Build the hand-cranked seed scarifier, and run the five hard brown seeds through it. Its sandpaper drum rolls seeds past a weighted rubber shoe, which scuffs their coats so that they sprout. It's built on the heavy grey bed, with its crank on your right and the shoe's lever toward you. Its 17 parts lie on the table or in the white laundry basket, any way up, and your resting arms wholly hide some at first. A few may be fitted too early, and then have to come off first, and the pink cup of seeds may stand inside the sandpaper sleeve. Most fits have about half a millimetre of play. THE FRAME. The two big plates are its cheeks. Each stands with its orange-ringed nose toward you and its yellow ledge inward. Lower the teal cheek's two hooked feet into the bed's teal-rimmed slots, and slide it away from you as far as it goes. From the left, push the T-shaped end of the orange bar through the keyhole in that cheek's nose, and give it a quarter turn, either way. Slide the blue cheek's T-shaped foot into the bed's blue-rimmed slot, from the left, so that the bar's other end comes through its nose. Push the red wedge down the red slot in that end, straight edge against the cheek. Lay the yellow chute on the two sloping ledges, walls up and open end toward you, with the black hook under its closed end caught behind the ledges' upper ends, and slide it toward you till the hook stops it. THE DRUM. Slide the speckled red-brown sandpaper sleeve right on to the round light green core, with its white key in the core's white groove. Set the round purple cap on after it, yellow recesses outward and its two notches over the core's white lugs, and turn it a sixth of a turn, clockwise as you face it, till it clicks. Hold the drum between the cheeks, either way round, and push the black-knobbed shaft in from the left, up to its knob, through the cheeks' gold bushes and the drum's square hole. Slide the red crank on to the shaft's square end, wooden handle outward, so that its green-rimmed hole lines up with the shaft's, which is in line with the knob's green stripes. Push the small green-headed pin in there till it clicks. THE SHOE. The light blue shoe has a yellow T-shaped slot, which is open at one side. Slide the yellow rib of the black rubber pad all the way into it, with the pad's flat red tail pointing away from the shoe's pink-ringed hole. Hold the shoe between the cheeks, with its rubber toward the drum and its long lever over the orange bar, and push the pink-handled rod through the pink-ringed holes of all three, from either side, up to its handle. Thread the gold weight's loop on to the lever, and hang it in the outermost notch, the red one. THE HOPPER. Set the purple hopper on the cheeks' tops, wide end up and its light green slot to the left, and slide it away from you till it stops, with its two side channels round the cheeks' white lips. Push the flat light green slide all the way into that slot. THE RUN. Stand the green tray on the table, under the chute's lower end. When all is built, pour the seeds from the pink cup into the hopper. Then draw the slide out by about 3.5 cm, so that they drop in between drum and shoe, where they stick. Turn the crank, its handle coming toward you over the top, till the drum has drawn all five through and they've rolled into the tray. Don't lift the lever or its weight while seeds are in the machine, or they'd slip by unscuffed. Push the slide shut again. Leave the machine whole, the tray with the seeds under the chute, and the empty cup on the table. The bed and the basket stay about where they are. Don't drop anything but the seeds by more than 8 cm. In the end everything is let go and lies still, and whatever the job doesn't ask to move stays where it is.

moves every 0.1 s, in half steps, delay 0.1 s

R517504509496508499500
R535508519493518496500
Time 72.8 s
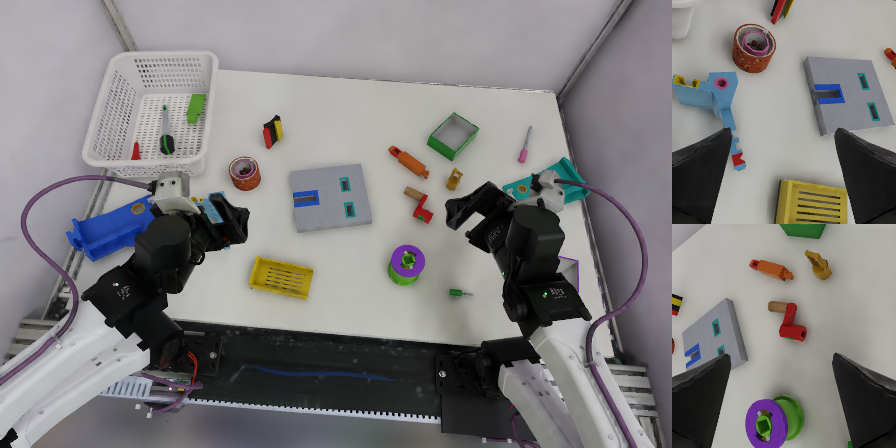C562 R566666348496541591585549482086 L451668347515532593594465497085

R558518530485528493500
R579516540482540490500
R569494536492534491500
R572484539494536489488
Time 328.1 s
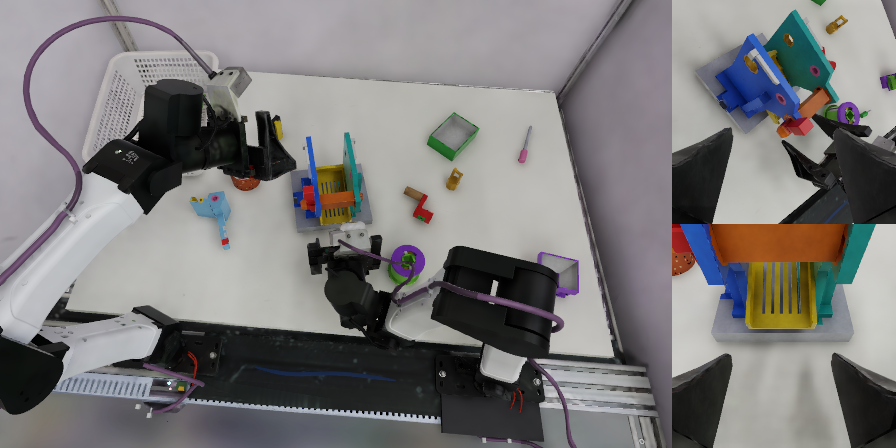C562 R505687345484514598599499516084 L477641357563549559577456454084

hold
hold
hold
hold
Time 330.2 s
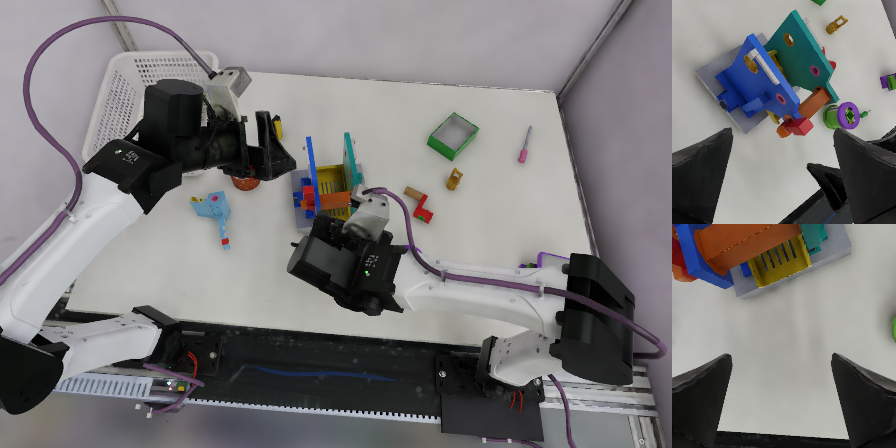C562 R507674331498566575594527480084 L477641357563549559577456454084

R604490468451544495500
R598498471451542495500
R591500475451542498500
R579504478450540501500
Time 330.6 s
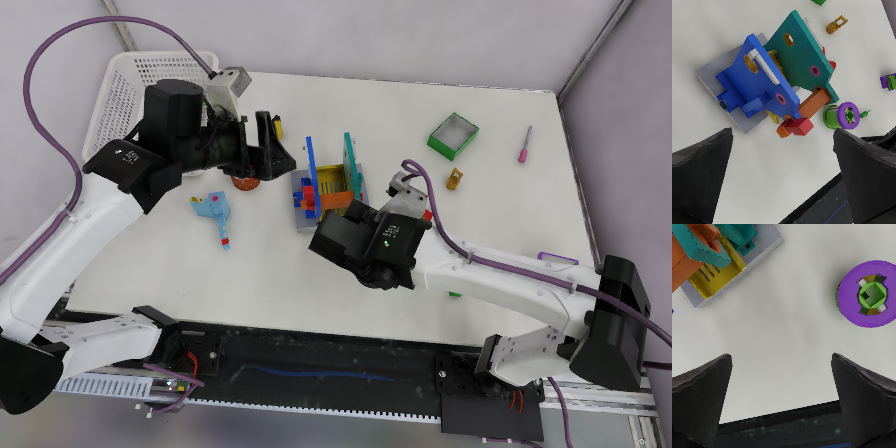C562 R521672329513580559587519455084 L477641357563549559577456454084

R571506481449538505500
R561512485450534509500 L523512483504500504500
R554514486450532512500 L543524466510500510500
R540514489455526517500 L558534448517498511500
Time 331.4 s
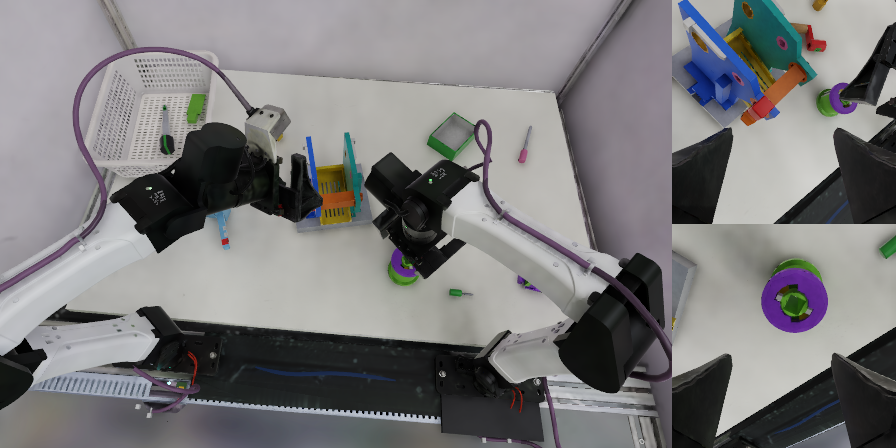C562 R536676329515596523564508423084 L491648342564549559576468444084

R510510496473508515500 L530518482525478500500
R516512502470512518500 L543524464530480499500
R516512502470512518500 L556524459530484496500
R510512499473508518500 L554520475533480493500
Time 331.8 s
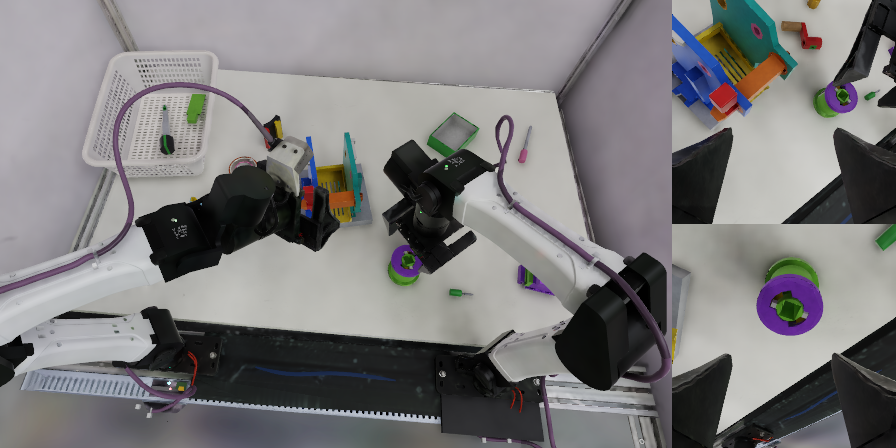C562 R539676331509599514557506418084 L499652334563544564577476441084

R506512497474506520500 L558522485531478492500
R503508494479502515500 L542518498526478492500
R500520494482502513500 L544522499523480492500
R499530493484500510500 L548522498523482492500
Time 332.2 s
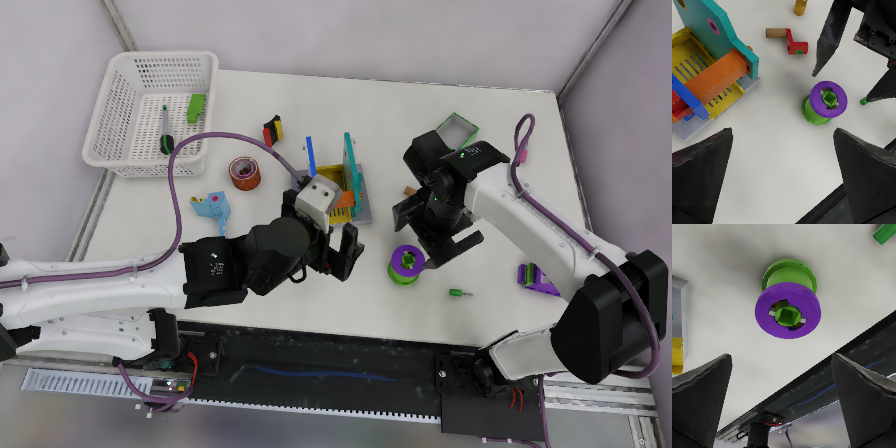C562 R540677332503600507552505415084 L508656329562535570578482440084

R500542494484500510500 L559534492524484493500
R501538496486500508500 L550534491521486496500
R499536499489498506500 L543538492521486496500
R494532500491496506500 L538536493521486493500
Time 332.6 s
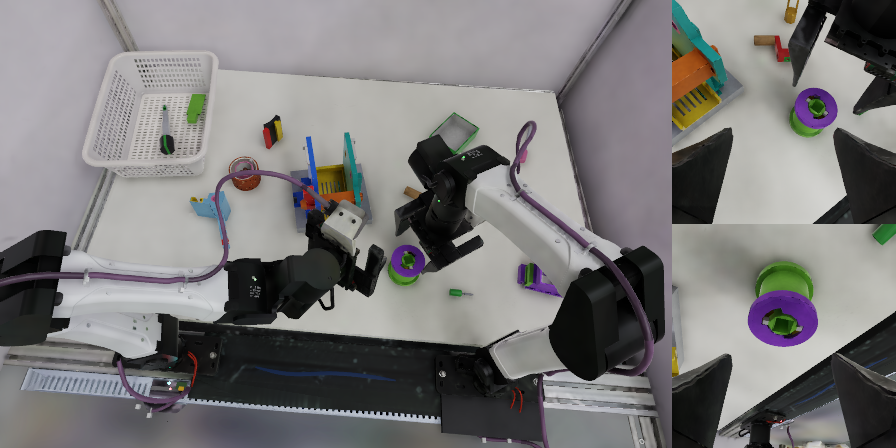C562 R541681331501600504551503414084 L518663326561528574579486441084

R494536497493496504500 L545548489521486496500
R496532496491496503500 L531546489518490499500
R496524496491496503500 L526548486518490499500
R497516497491496503500 L523546486518488496500
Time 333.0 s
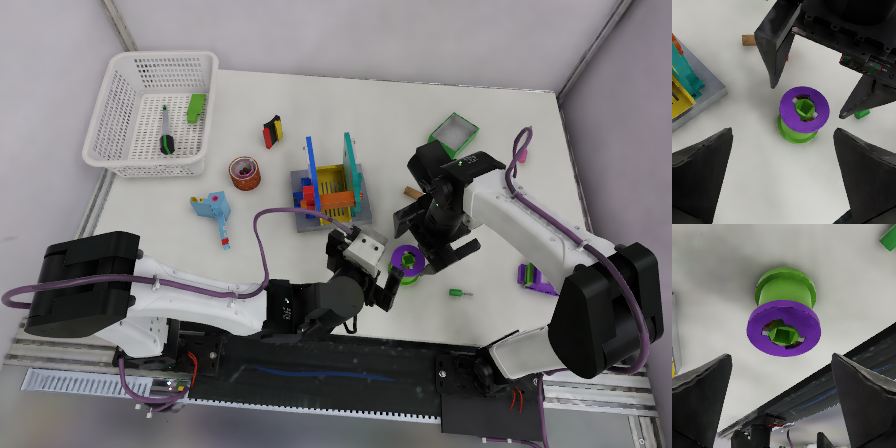C562 R541684331500600504551503414084 L526671323560523577580491441084

R497512494491496503500 L524562482520488497500
R499512493491496503500 L516558485517490500500
R499512493490496501500 L507554482516490499500
R499512493490498501500 L502550482516488496500
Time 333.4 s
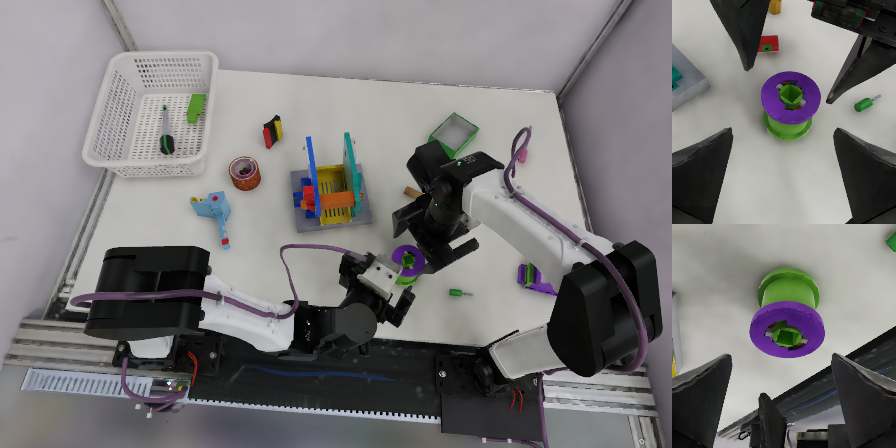C562 R540685331499600503552503414084 L531682320559518579581496441084

R500508494493500501500 L499564479516488496500
L497578486514488500500
R501496499 L499568493513490499500
R501498499 L497538503511490494500
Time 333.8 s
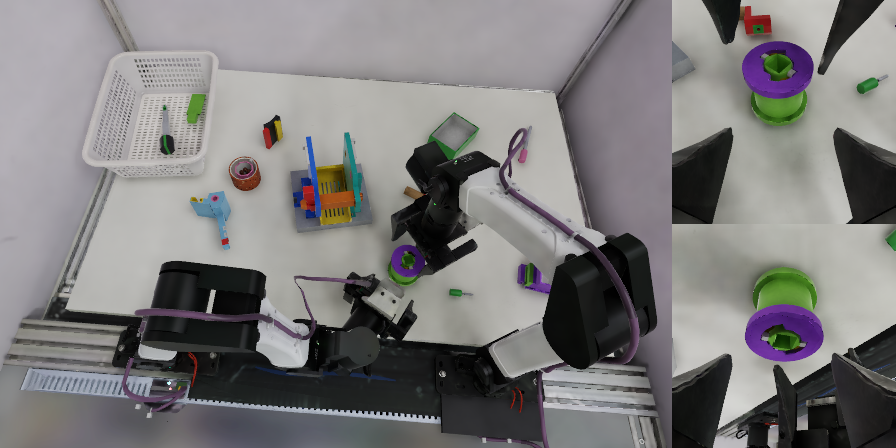C562 R540686331498600500552501415084 L533695316557515581582501442084

L503512520509490492500
L511494528506492492500
L515492533504492493500
L514498534504492496500
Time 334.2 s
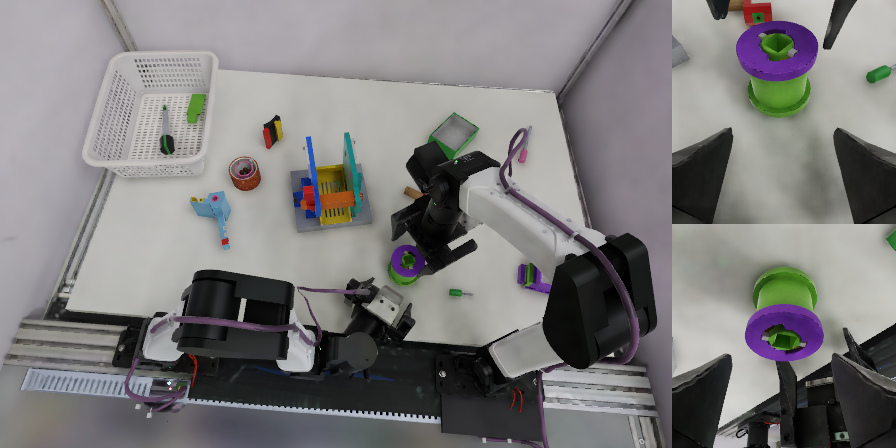C562 R540686331498600500552501415084 L534697319555511583583499445084

L510506521
L507510516
L508508514
L511506517
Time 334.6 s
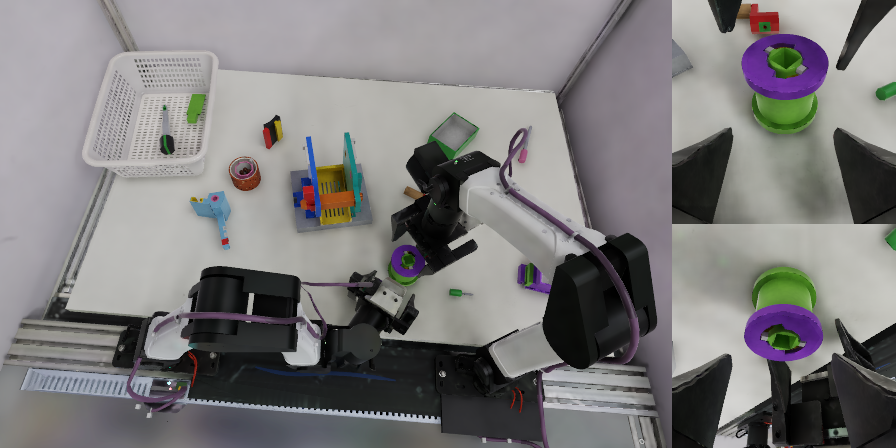C562 R540686331499600500552501415084 L535698322554510584584499446084

L511508520
L511508517
L506508511
L503506506
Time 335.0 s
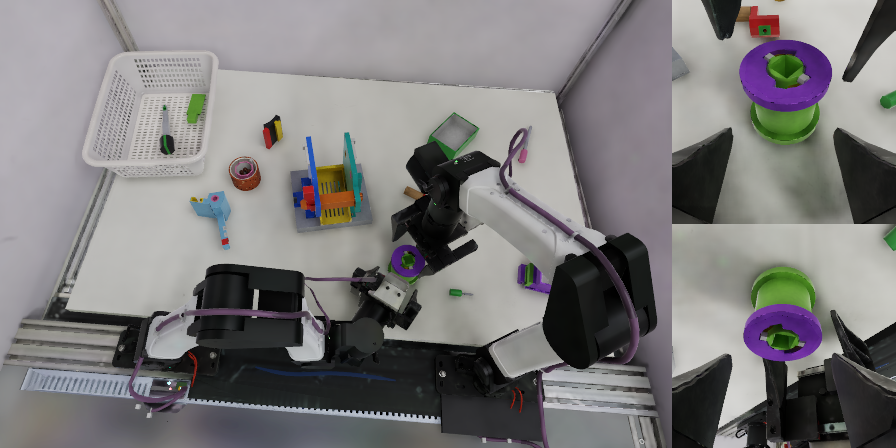C562 R540686331499600500552501415084 L537698325553510584584499446084

L501504501
hold
L500504503
hold
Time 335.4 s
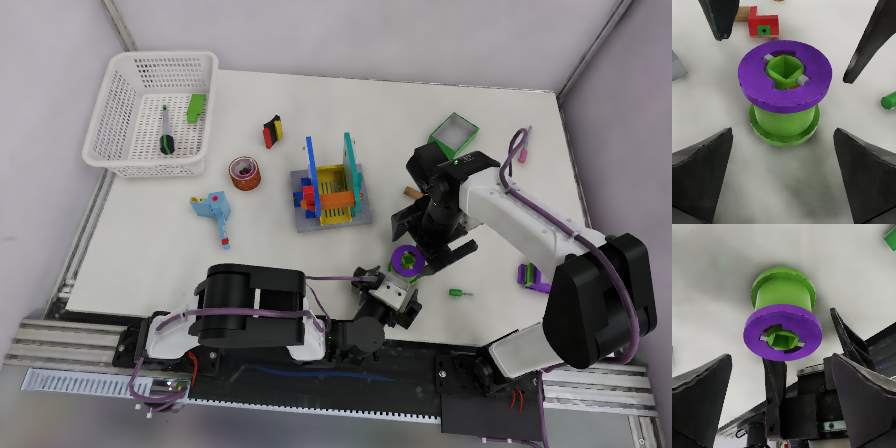C562 R540686331499600500552501415084 L537699325554510584584500446084

hold
hold
hold
hold
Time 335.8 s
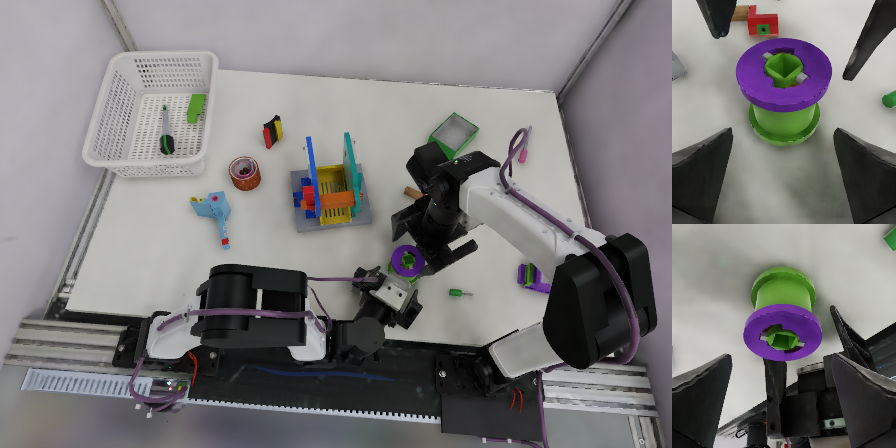C562 R540686331498600500552501415084 L537699325554510584584500446084

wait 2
L506502509
L511504517
L517508526
L518510527
L518512524
L520510520
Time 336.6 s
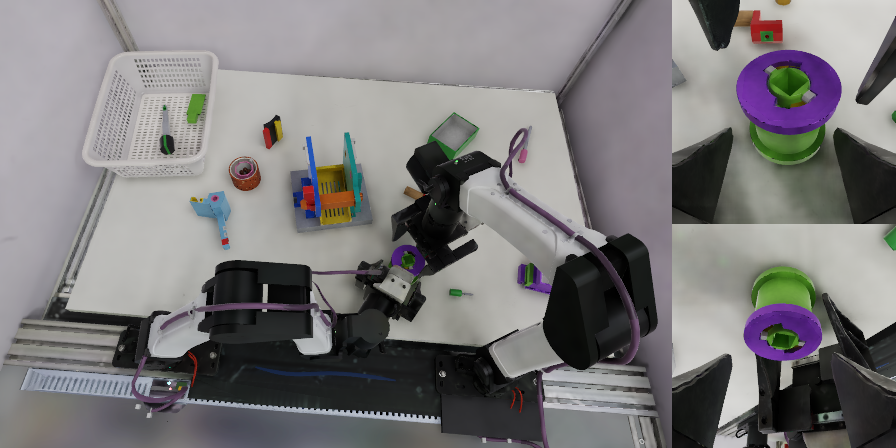C562 R540686331498600500552501415084 L539700330552509585585499448084

L514508511
L508506503
L504506499
L501506496
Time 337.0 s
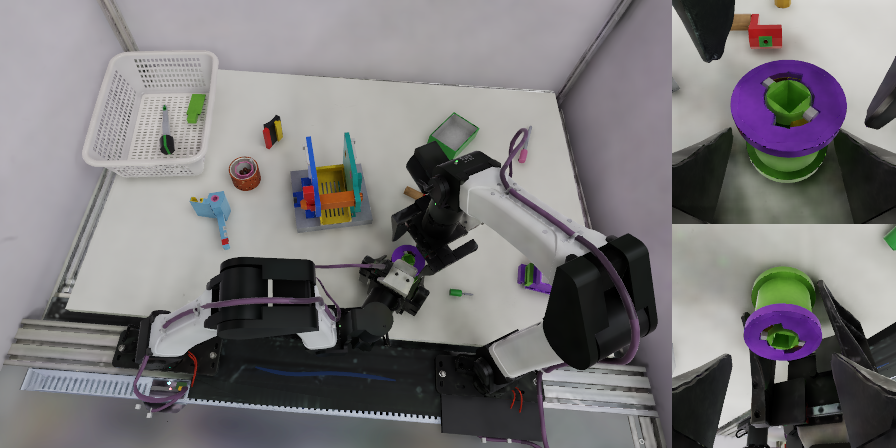C562 R540686331498600500552501415084 L541700332552509585585499448084

L501504496
L501504496
L500504497500502503460
L500504497500502503460
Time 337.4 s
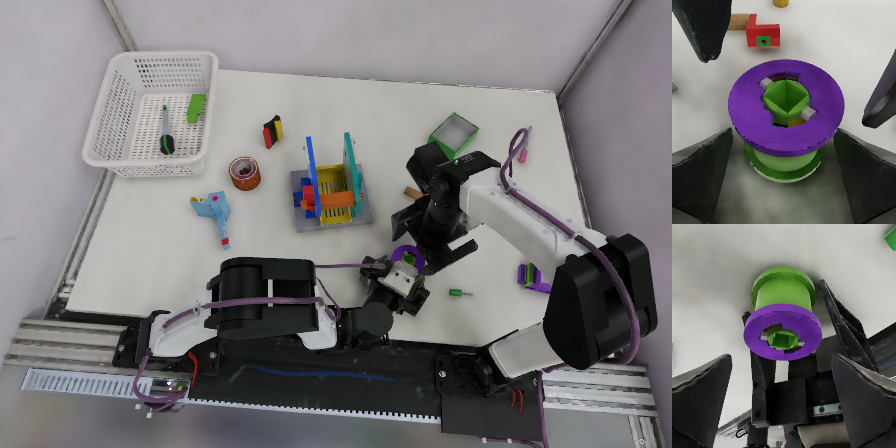C562 R540686331498600500552501415084 L541700332553509584585499447073

L500504497500502503460
L499504499500500503460
L499504499500500503460
L499504499500500503460
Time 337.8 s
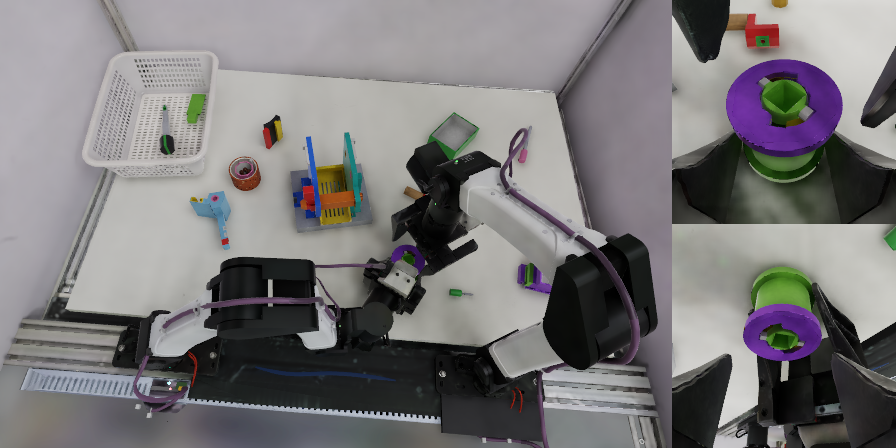C562 R540686331498600500552501415084 L541700332553509584585499447067

R501508499 L499504499
R501514499 L499504499
R501514499 L499504499
R500518503 L499504499
R499518507 L499504499
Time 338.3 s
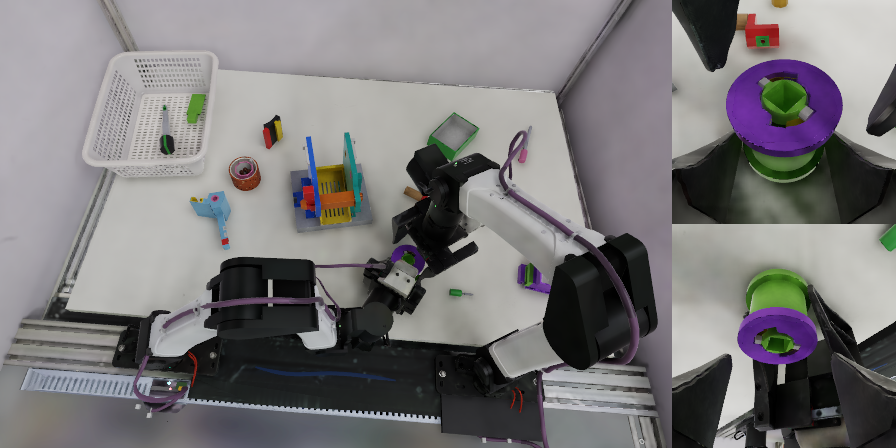C562 R541687330499600499552500415084 L541700332553509584585499447067

R499518507 L499504499
R499520507
R499524507 L499504499
R500522506 L499504499
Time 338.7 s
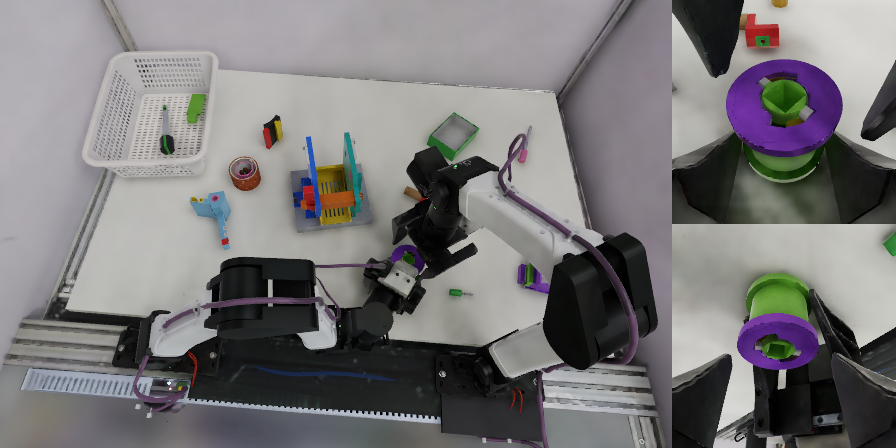C562 R541689330499600500552501414084 L541700332553509584585499447067

R499518504 L499504499
R497514506
R497512506
R499512504
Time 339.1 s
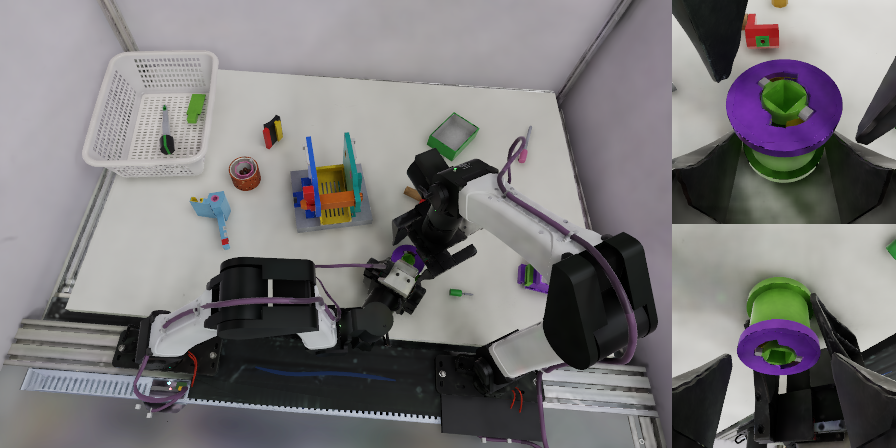C562 R541690330498600501551501414084 L541700332553509584585499447067

R499512501
R499510501
R500508500
R500506500
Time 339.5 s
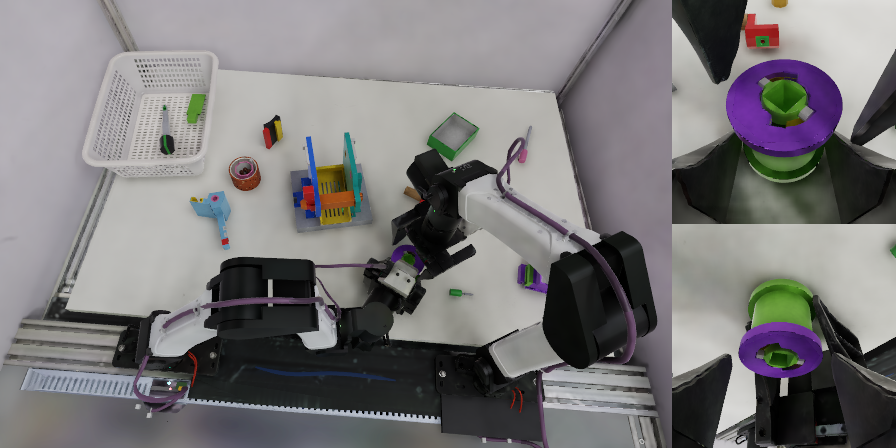C562 R541691331498600501551501414084 L541700332553509584585499447067

hold
hold
hold
hold
R500500500499498499460
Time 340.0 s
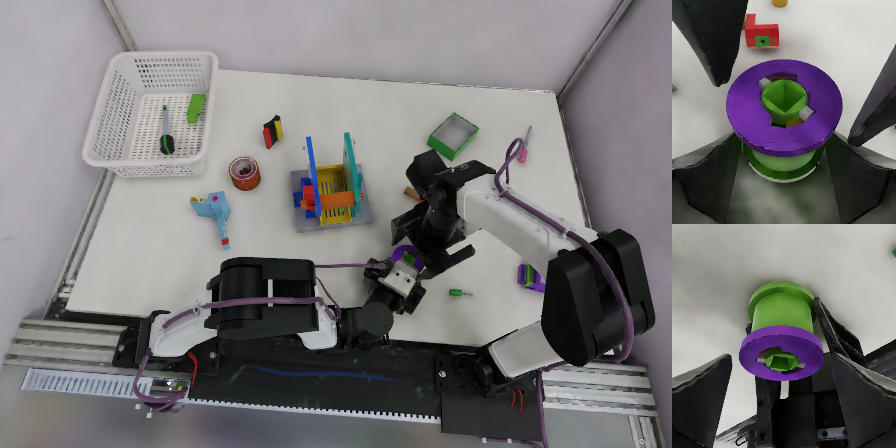C562 R541691331498600501551501414084 L541700332553509584585499447067

R500500500499498499460
R500500500499498499460
R500498500499498499460
R500498500499498499460
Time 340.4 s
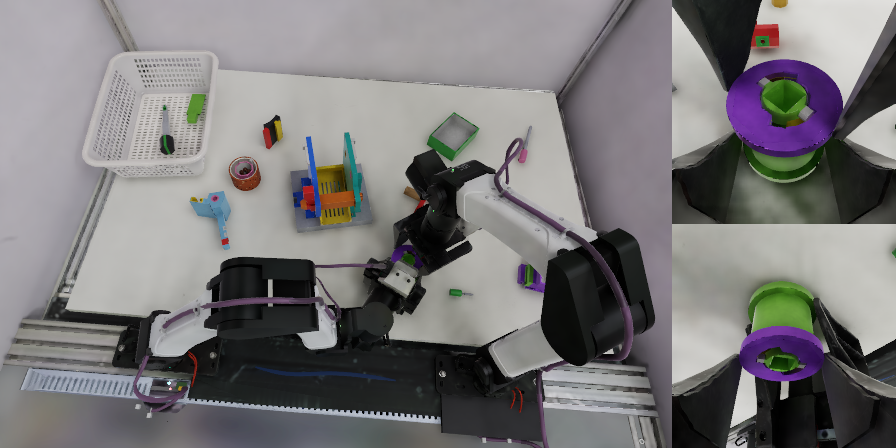C562 R541691331499600500552501414067 L541700332553509584585499447067

R500498500499498499460
hold
hold
hold
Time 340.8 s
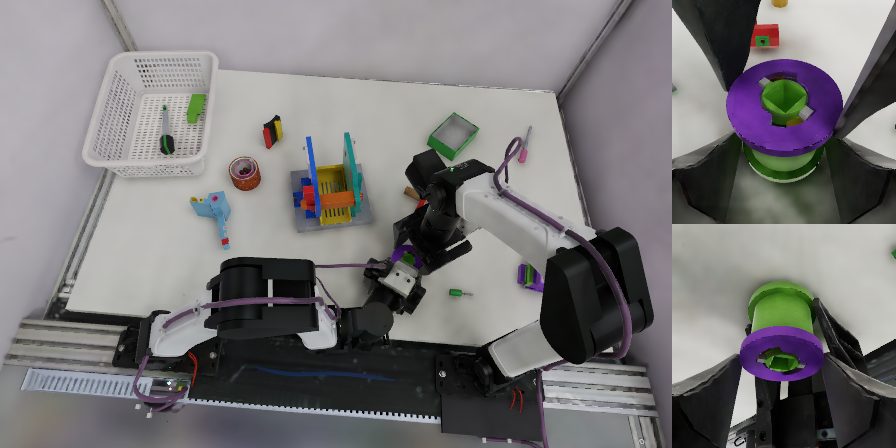C562 R541691331499600500552500415067 L541700332553509584585499447067

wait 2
R499500499501490499490
R499502499501480499490
R500502500501466499490
R500502500500454497490
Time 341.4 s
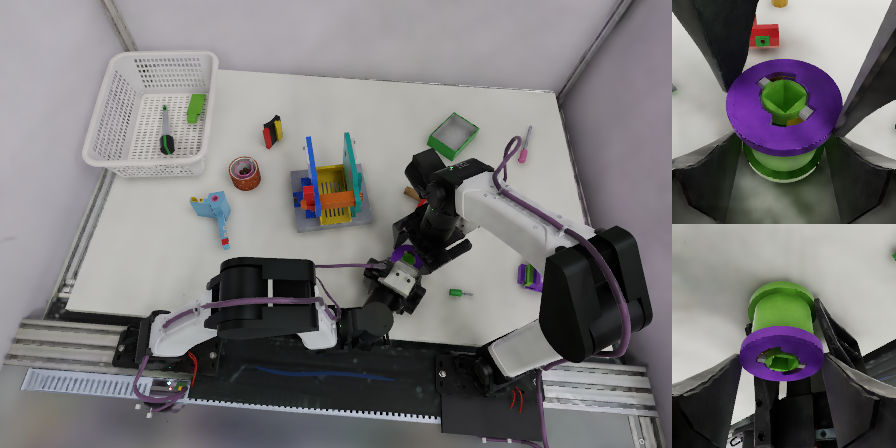C562 R541691331499600500557500418067 L541700332553509584585499447067

R500502500500446497490
R499502501501442499490
R500502500501440499490
R500502500501438499490
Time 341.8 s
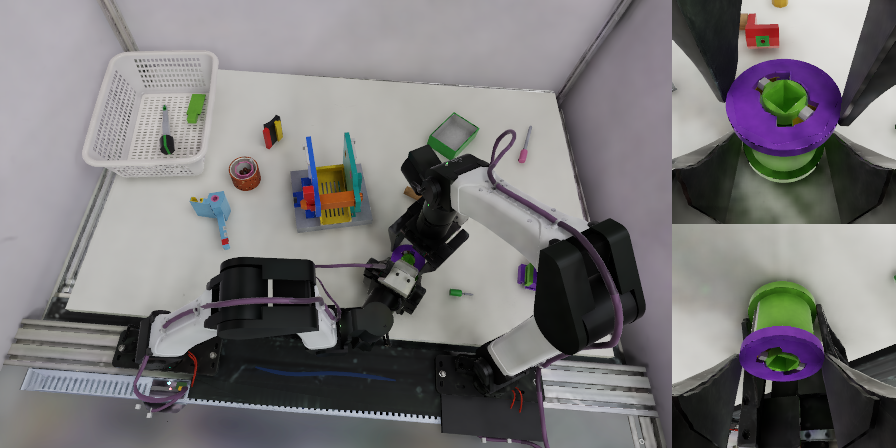C562 R541691332499600499575500434067 L541700332553509584585499447067

R500502500501438499490
R499502501501438499490
R499502501501438499490
R499502501501438499490
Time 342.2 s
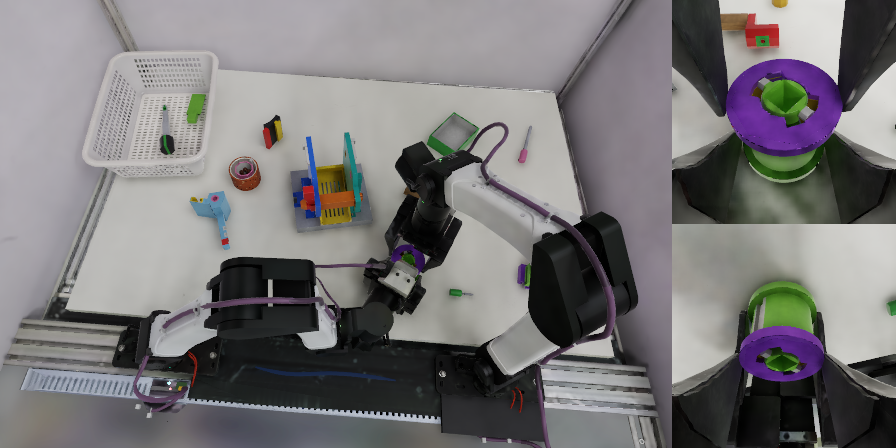C562 R541691332500600499590500457067 L541700332553509584585499447067

R499502501501438499490
R497502500501440499490
R499502499501442499490
R499502499501444499490
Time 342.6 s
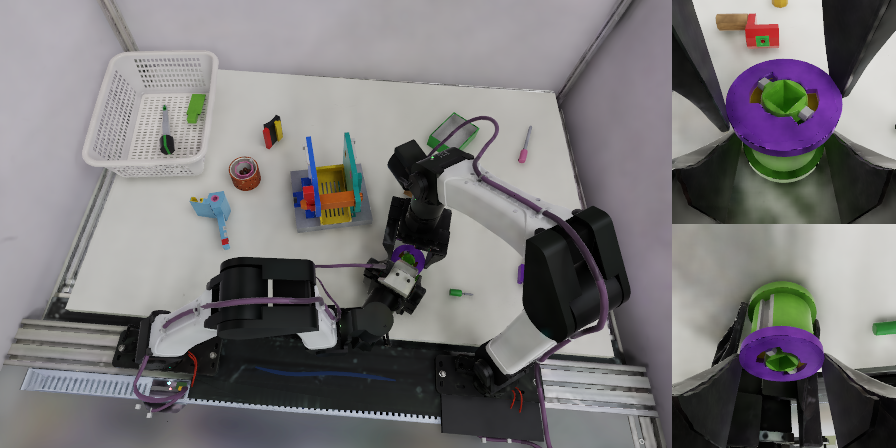C562 R540691332500600499599500484067 L541700332553509584585499447067

R500502500501450499490
R500502500500456500490
R499502501500464500490
R500502500500472500490
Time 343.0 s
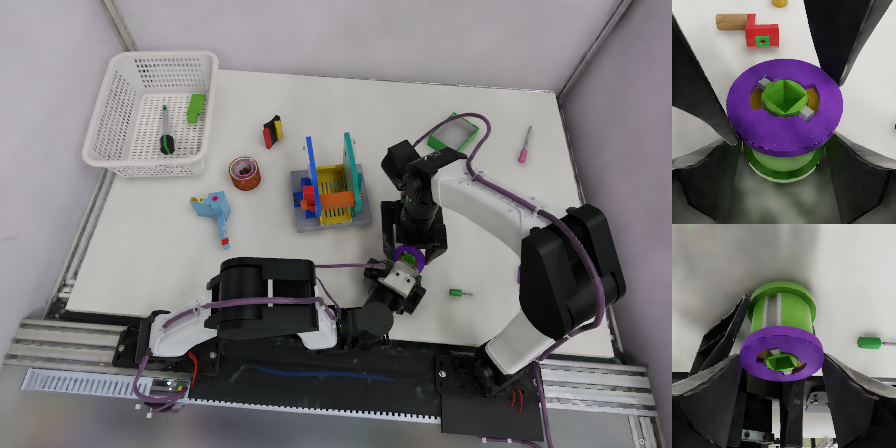C562 R540691333500600500600500504067 L541700332553509584585499447067

R500502500500478500490
R501502499500480500490
R501502499500480500490
R501502499500480500490
R501502499500480500490
R501502499500480500490
R501502499501482499490
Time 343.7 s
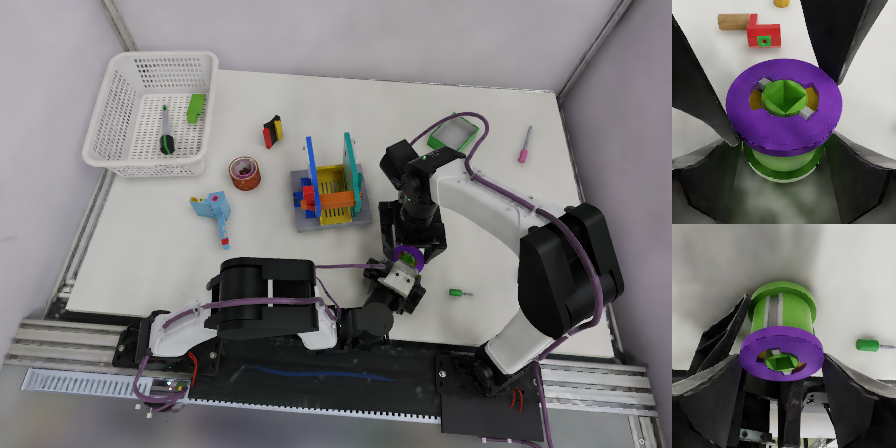C562 R540691333500600500600500505067 L541700332552509585585500448067

R504502499501482499490 L503500497
R504502499501484499490 L504502499
R506502500501486499490 L506502497
R506502500501490499490 L506500497
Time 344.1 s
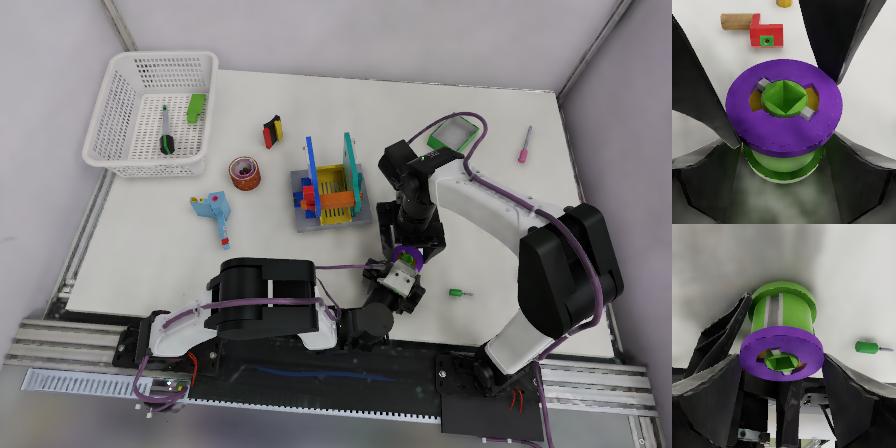C562 R539691333499600500599501510067 L540700332551509585586500449068

R507502499500494497490 L506502497
R506502500 L506502497
R506498500499508499490 L506500497
R504496501499520499490 L506500497
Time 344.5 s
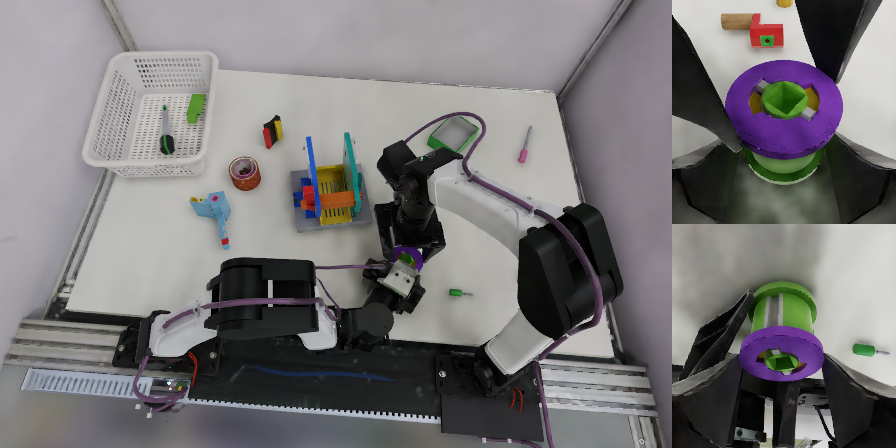C562 R539691333499600500599501514067 L540700332551509585586500449068

R504492501499522499490 L506500497
R504488501499520499490 L506500497
R503486500499520499490 L506500497
R503482500499520499490 L506500497
R503478500499520499490 L506500497
R501474501499520499490 L506500497
R503466500499520499490 L506500497
R500458500499520499490 L503500497
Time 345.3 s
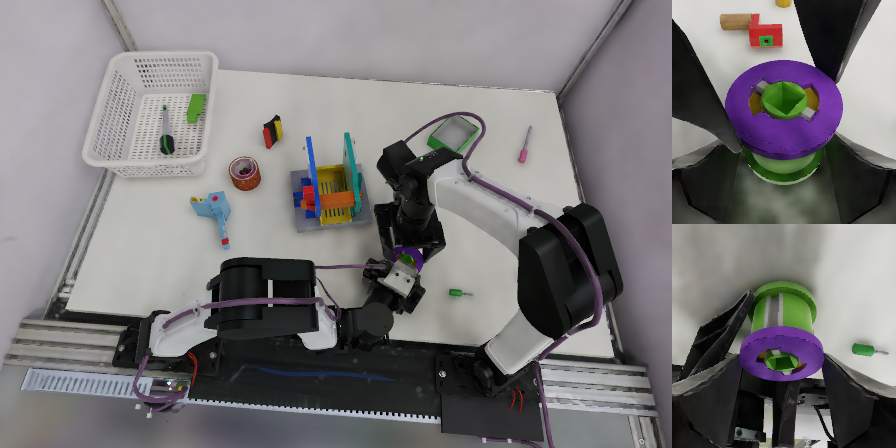C562 R539691333500600499599500514067 L541700332552509585585500448067

R500458500500520500490
R499460501501520501490
R499462501500520503490 L499504499
R499464501500518503490 L499506499
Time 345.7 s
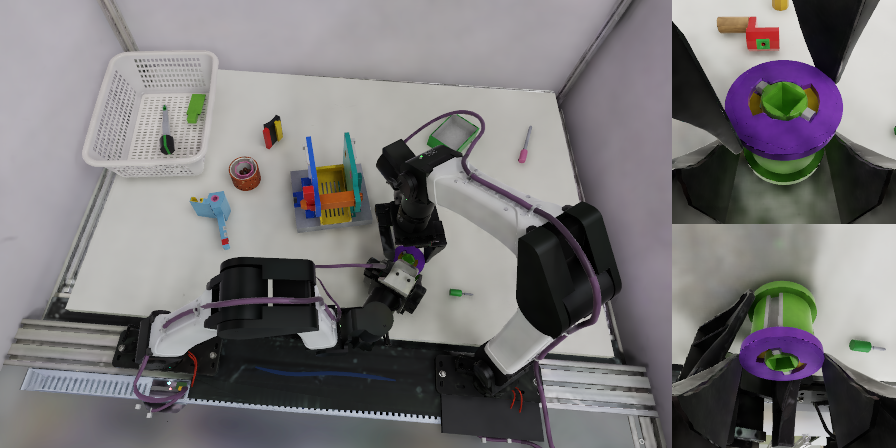C562 R540691333501600499599499514067 L541700332553508585585499447067

R496462501500518503490 L497506500
R496462501501518504490 L497506500
R496466501501518504490 L496508499
R493474501501518504490 L493516499499500507490
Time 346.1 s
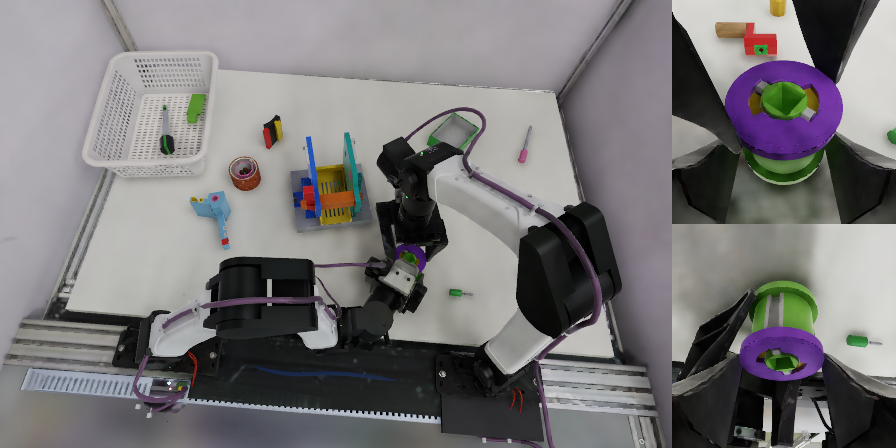C562 R541688333503600498599498513067 L542697332554506584584496446067

R490480501503516506490 L490522501498498510490
R489486503504514507490 L486522503498496510490
R487494504506512509490 L484518504499494507490
R489510503503512506490 L484500510500488497490
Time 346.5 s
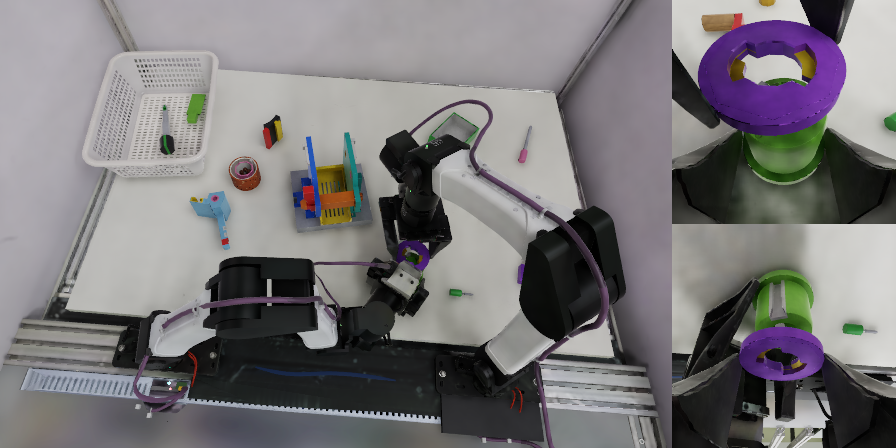C562 R541683333501600501599499511067 L543700330557510582582500443067

R490522501497510503490 L483500511500488497490
R492526500496508501490 L484500510500490497490
R496526499494506500490 L484500510500490497490
R497524497496504499490 L486500508501490499490
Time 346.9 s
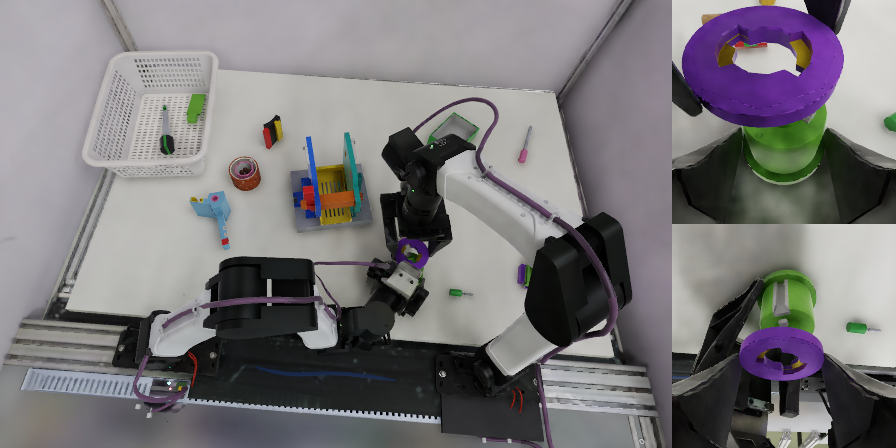C562 R540684333500600501600500507067 L543700330557510582582500443067

R499516499 L487502507500492500490
R500506500 L489502506500492500490
L491502506
L494502506
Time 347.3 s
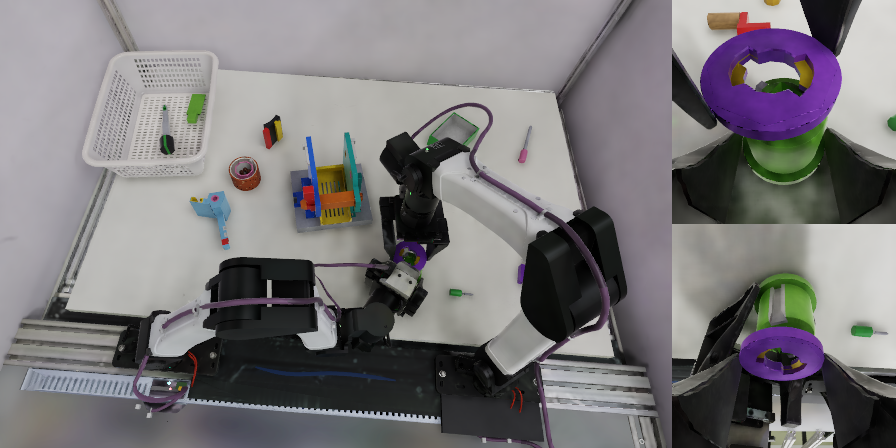C562 R540686333501600500600499505067 L542700331554510583584500445067

L496502504
L499500504
hold
hold
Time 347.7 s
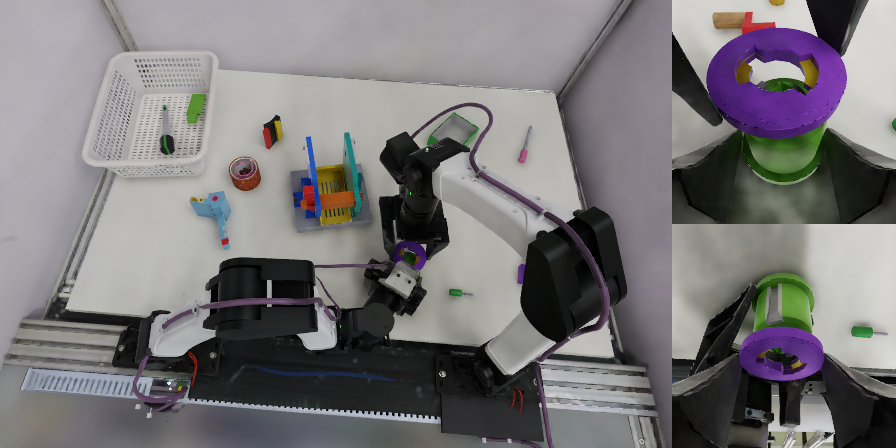C562 R540686333501600500600499505067 L541700331553510584584500446067

hold
L501500501500502500518
L501500501500502500518
L501500501500502500518
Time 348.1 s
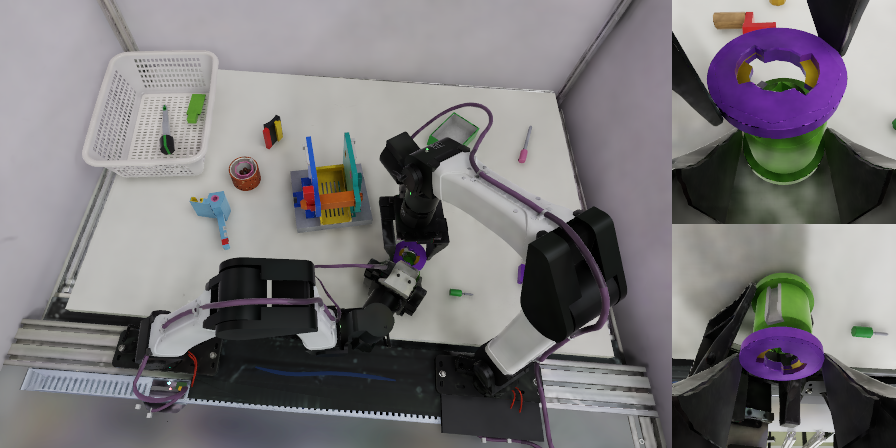C562 R540686333501600500600499505067 L540701331552511585585501448082

L508492500
L510492499
L510492499
L510492499
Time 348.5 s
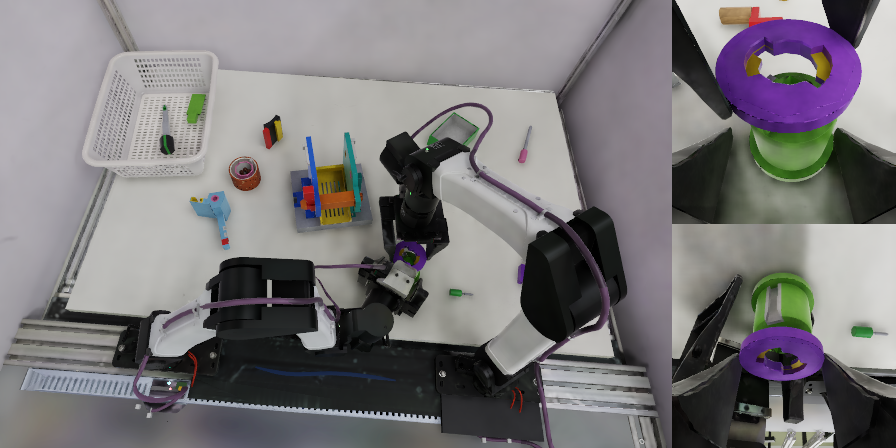C562 R540686333501600500600499505067 L540701332552511585585501448084

L503488486501502496500
L496482473
L486476460
L479470450
